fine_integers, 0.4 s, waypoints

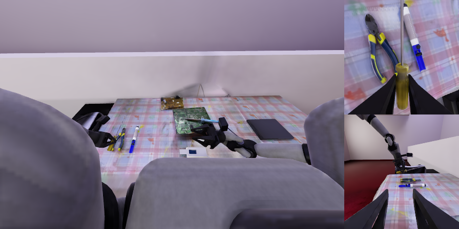R 297 -36 176, -1 99 17, 100 1 0, 39. L 309 372 87, 33 -35 -87, -29 -92 26, 19. Base. Camera 60 60 547, 69 1 -72, 1 -100 0
29728,-3579,17623,-10733,-10894,-12800,3912,30853,37204,8701,27458,-3321,5493,1876,0,0,0

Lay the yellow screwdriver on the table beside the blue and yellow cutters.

29732,-3603,17625,-10732,-10905,-12791,4028,32405,46073,7280,31103,59,2201,0,-3,0,-5
